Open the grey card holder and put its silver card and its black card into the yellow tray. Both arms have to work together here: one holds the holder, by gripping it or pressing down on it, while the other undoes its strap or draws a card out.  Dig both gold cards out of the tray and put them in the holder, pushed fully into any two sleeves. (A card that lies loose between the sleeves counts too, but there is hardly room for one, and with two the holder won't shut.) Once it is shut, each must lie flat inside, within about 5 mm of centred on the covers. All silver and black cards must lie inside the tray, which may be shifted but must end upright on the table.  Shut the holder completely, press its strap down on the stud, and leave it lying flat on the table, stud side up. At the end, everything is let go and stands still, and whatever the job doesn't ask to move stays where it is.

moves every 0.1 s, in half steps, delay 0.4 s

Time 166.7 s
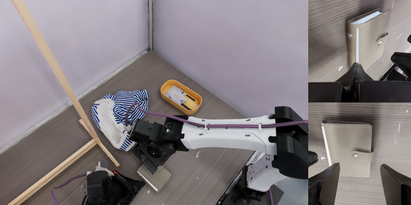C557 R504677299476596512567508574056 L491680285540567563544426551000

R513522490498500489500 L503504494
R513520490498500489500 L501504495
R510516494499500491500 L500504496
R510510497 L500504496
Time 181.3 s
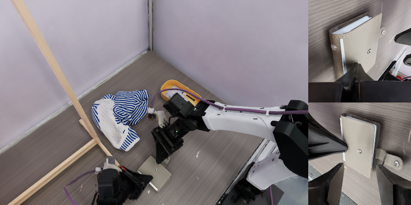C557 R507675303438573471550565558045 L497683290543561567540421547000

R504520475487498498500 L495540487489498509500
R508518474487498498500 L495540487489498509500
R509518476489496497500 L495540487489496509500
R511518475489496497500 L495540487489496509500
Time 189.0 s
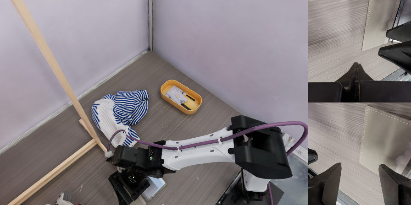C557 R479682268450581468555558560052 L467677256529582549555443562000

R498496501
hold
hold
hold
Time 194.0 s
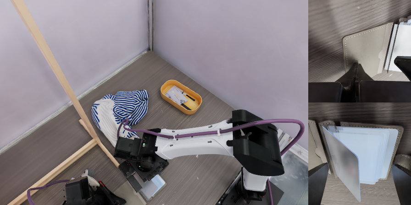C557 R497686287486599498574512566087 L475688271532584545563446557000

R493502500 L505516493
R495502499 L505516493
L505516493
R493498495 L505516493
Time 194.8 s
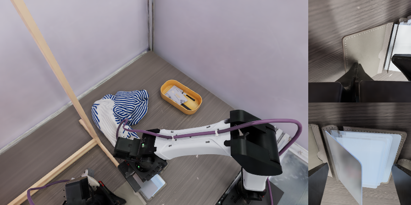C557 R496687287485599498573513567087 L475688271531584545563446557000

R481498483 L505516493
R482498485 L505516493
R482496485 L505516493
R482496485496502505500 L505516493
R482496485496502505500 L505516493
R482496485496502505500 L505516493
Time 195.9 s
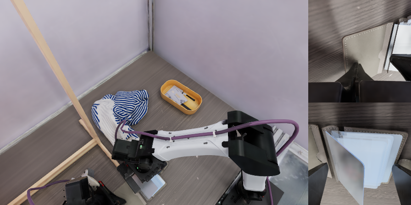C557 R496687287487599499573510568088 L475688271531584545563446557000

R480494486494502506500 L505516493
R480492486494502506500 L505516493
R480492486494502506500 L505516493
R480492486494502506500 L505516493
R480492486495502507500 L505516493
R480492486495502507500 L505516493
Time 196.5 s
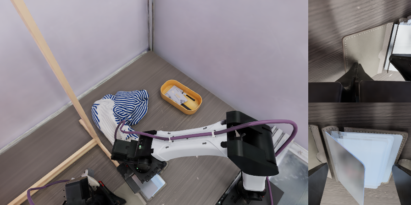C557 R496687287488599499573510568088 L475688271531584545563446557000

R480492486495502507500 L505516493
R480492486495502507500 L505516493
R480492486495502507500 L505516493
R485492490495502507500 L505516493
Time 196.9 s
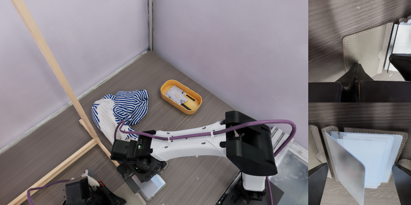C557 R496687287488599499573509568088 L475688271531584545563446557000

R490490494495502507500 L505516493
R495490499495502507500 L505516493
R493490495495502507500 L505516493
R489490493495502507500 L505516493
R485492490495502507500 L505516493
R483492487495502507500 L505516493
R483492487495502507500 L505516493
R484492488495502507500 L505516493
R484492488495502507500 L505516493
R484492488495502507500 L505516493
R483490487495502507500 L505516493
R484492488495502507500 L505516493
R483492487495502507500 L505516493
R483492487495502507500 L505516493
R488490491495502507500 L505516493
R493488495495502507500 L505516493
R497488499495502507500 L505516493
R498488501495502507500 L505516493
R498488501495502507500 L505516493
R498488501495502507500 L505516493
R498488501495502507500 L505516493
R498488501495502507500 L505516493
R497488499495502507500 L505516493
R497490499497500506500 L505516493
R497490499 L505516493
R497492499 L505516493
R499492498 L505516493
R497492499 L505516493
R497494499 L505514493
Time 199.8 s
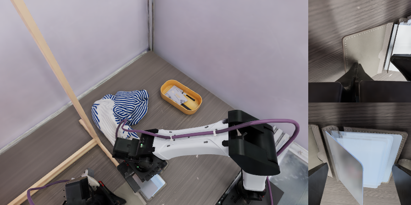C557 R496687287486599497573512567088 L475688271531584545563446557000

R497496499 L505516493
L505516493
L505516493
R509502511506502494500 L505516493
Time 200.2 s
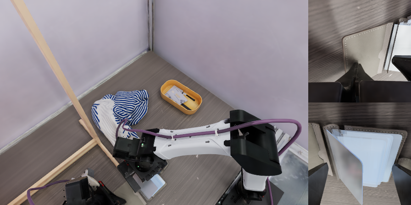C557 R496686287485599497573513567088 L475688271531584545562446557000

R509504511508502493500 L505516493
R509502511506502494500 L505516493
R508502509506502494500 L505516493
R508502509507502496500 L505516493
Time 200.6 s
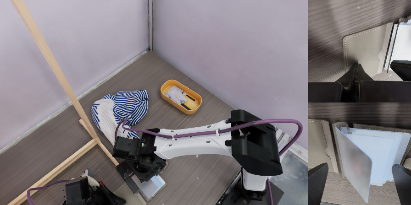C557 R494685285483598494572517567088 L475688271531584545562446557000

R505502509505502497500 L505516493
R503502505 L505516493
L505516493
L505516493
L505516493
L505516493
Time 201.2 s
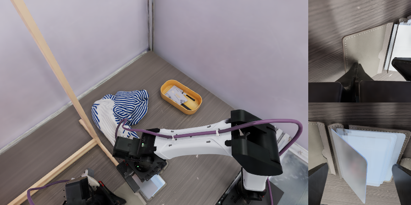C557 R495686286484599496573515567088 L475688271531584545562446557000

R495502496 L505516493
R493504492 L505516493
R491504492 L505514493
R490506490 L505516493
R490508490 L505516493
R490510490 L505516493
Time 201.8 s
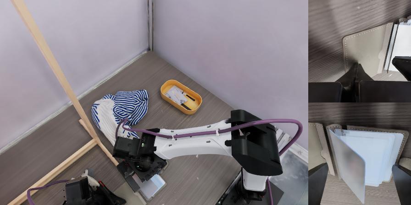C557 R495686287484599497573514567088 L475688271531584545562446557000

R495512491 L505516493
R499514494 L505516493
R501516495 L505516493
R501516495 L505516493
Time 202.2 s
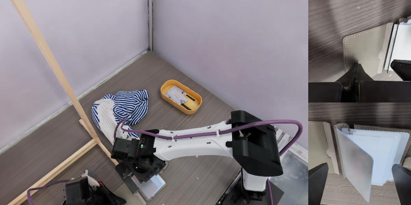C557 R493685286483598497573515567088 L475688271531584545562446557000

R501516495 L505516493
R501516495 L505516493
R500512496 L505516493
R501510497 L505516493
R501510497 L505516493
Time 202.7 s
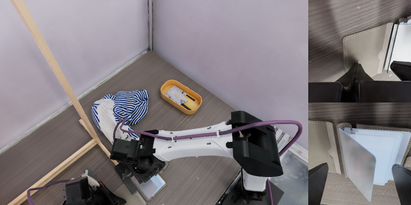C557 R493685285483598498573514567088 L475688271531584545562446557000

R501508497 L505516493
R501508497 L505516493
R503502501 L505516493
R505498501 L505514493
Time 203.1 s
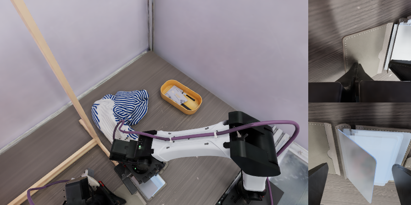C557 R493685285484599498573513567088 L475688271531584545562446557000

R508498507 L505516493
R513500511 L505516493
R512500509 L505514493
R511506507 L505514493
R511512503 L505514493
R511512503 L505516493
R512512505 L505516493
R510512506 L505516493
R510512506 L505516493
R510512506 L505516493
R510512506 L505514493
R510512506 L505516493
R510512506 L505516493
R510512506 L505516493
R509500504 L505516493
R505488501 L505516493
R510490506 L505516493
R515492510 L505516493
R516492512 L505516493
R516492512 L505516493
R516492507 L505516493
R516492507 L505514493
R516492507 L505516493
R516492507 L505516493
R516492507 L505516493
R513492506 L505516493
R507492505 L505516493
R499490503 L505514493
R497490502 L505516493
R498494501 L505516493
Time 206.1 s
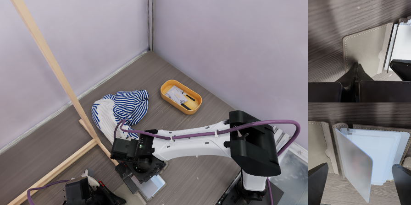C557 R495686286485599497573513567088 L475688271531584545562446557000

L505514493
L505514493
R500506500 L505516493
R497510499 L505516493
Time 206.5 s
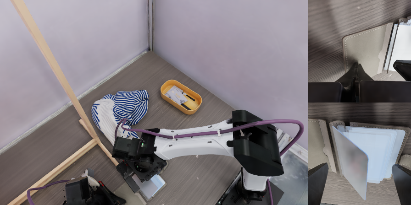C557 R495684286484599497573514567088 L475688271531584545562446557000

R496514498 L505516493
R496518498 L505516493
R498518497 L505514493
R496516498 L505516493
R495514499 L505516493
R495514499 L505516493
R496514498 L505516493
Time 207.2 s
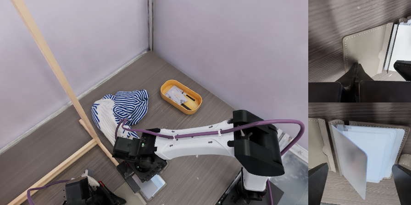C557 R496685286484599497573514567088 L475688271531584545562446557000

R498512497 L505514493
R501512497 L505516493
R501510497 L505516493
R502504499 L505516493
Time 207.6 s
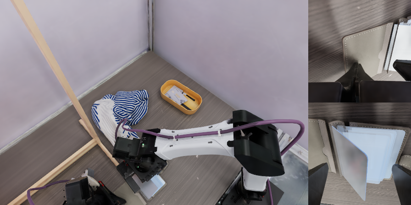C557 R495685286483599497573514567088 L475688271531584545562446557000

L505516493
L505516493
L505516493
R498498497 L505516493
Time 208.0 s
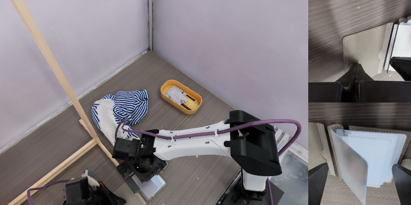C557 R495686286484599497573514567088 L475688271531584545562446557000

R495496496 L505516493
R493496492 L505516493
R491496492 L505516493
R488496491 L505516493
R486496487 L505516493
R486496487 L505516493
R488496491 L505516493
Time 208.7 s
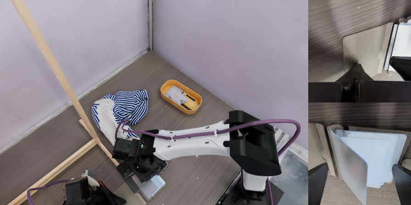C557 R495686286484599497573514566088 L475688271531584545562446557000

R489496493 L505516493
R488496495 L505516493
R490496494 L505516493
R490496494 L505516493
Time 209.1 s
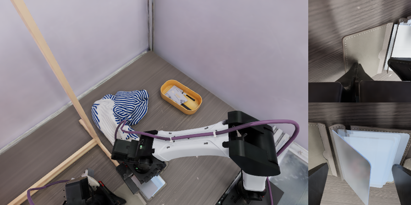C557 R494687285485599497574513566088 L475688271531584545562446557000

R490496494 L505516493
R491496496 L505516493
R489496497 L505516493
R489496497 L505516493
R489494497 L505516493
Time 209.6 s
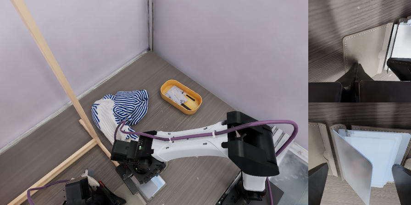C557 R494687285486599497574513567088 L475688271531584545562446557000

R489494497 L505516493
R490494499 L505516493
R491494496 L505516493
R492494498 L505516493
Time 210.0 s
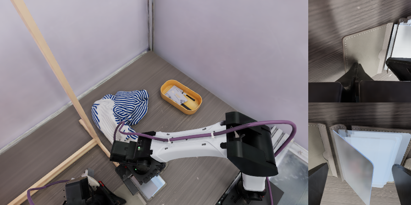C557 R494687285487599498573512567088 L475688271531584545562446557000

R492496498 L505514493
R492496498 L505516493
R492496498 L505516493
R492496498 L505516493
R492496498 L505516493
R492496498 L505516493
R492496498 L505516493
R492496498 L505516493
R492496498 L505516493
R492496498 L505516493
R492488498 L505516493
R491478496 L505514493
R488468495 L505516493
R487458494 L505516493
R488454495497498506493 L505516493
R492452498493498508493 L505516493
R495454499491498512490 L505516493
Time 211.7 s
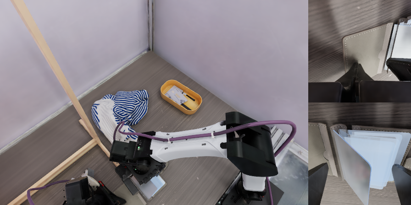C557 R494686285487599498574511567088 L475688271531584545562446557000

R491454496488498516494 L505516493
R491458496487498517493 L505516493
R491464496486498515500 L505516493
R491468496484498516493 L505516493
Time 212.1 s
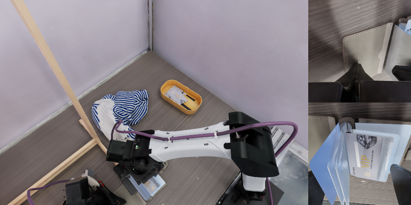C557 R493682284487599497574512567082 L475688271531584545562446557000

R490468494481498520494 L505516493
R491476496485498518495 L505516493
R495486499489498513500 L505516493
R507504508 L505516493
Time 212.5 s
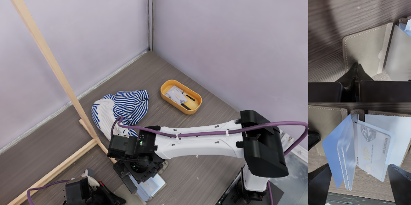C557 R492676283480598493573520566075 L475688271531584545562446557000

R528518516501500490500 L505516493
R537524520505502485500 L505516493
R545526522506502483500 L505516493
R547526517505502481500 L505516493
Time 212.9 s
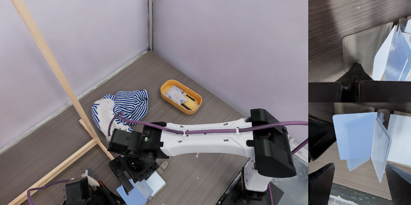C557 R486670280467593483568536564071 L475688271531584545562446557000

R546526515505500481500 L505516493
R540522509504500484500 L505514493
R530518504502498487500 L505516493
R511504503 L505516493
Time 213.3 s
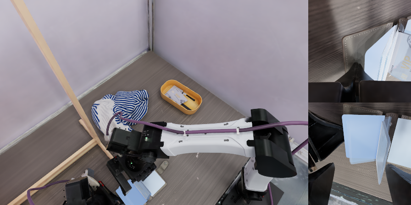C557 R485670280465592483567537564071 L475688271531584545562446557000

R496496505 L505514493
R490494503 L505514493
R490494503 L505516493
R489494502 L505516493
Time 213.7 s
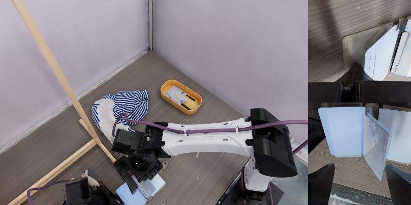C557 R491673281473595484570530564070 L475688271531584545562446557000

R489494502 L505516493
R489494502 L505516493
R489494502 L505516493
R489494502 L505514493
R489496502 L505516493
R491496501 L505516493
R496500500 L505516493
L505516493
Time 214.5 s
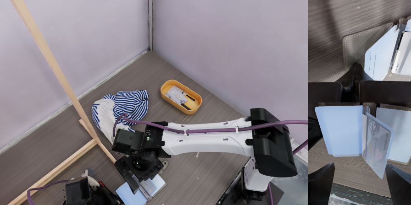C557 R491673281474595485570530565070 L475688271531584545562446557000

L505516493
L505516493
L505514493
L505516493
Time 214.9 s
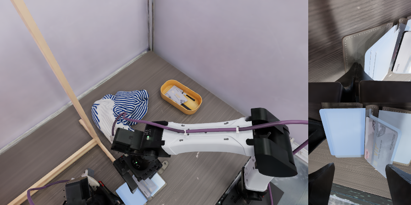C557 R490673282472595485570531565070 L475688271531584545562446557000

L505516493
L505516493
L505516493
L505516493
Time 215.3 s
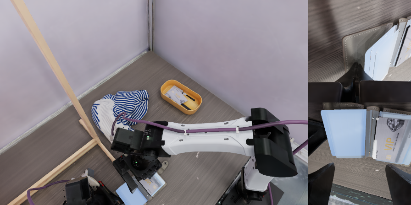C557 R490673282471595485570531565070 L475688271531584545562446557000

L505516493
L505516493
L505514493
L505516493
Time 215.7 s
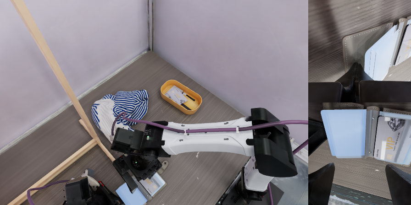C557 R490673282471595485570531565070 L475688271531584545562446557000

R522512518493500504492 L505516493
R540522533489500509492 L505514493
R545524534488500511488 L505516493
R534516527490496515487 L505516493
R511504512492492523489 L505516493
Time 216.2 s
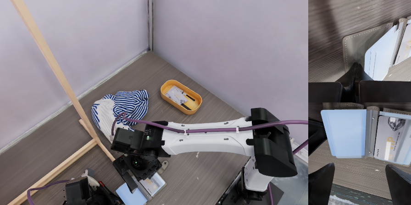C557 R490673282471595485570531564069 L475688271531584545562446557000

R504506507494490522495 L505516493
R504506502494490517500 L505516493
R499506503496492514500 L505516493
R495504499498492513500 L505514493
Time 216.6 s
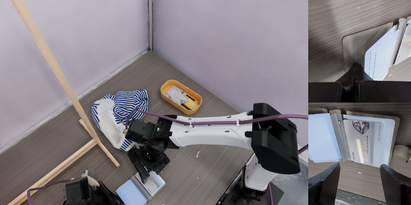C557 R498679289471594481573534559051 L475688271531584545562446557000

R496508493499492510500 L505516493
R499510494498494508500 L505516493
R499510494498494508500 L505516493
R499510494497494506500 L505514493
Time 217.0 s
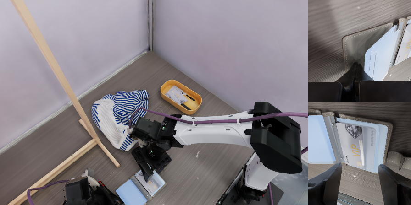C557 R499682290468592479571538560051 L475688271531584545562446557000

R499510494499494505500 L505516493
R499510494498494504500 L505516493
R500510493497496502500 L505516493
R502510492 L505516493
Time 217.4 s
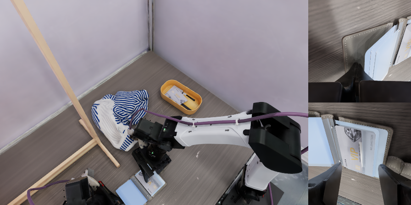C557 R499684290466592479569540560051 L475688271531584545562446557000

R504510491 L505516493
R504510491 L505514493
R504508491 L505516493
R504508491 L505514493
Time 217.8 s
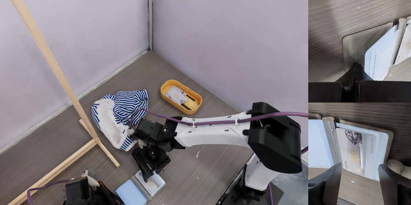C557 R498684290464591480568540561051 L475688271531584545562446557000

R505508493 L505516493
R503504494 L505516493
L505516493
L505516493
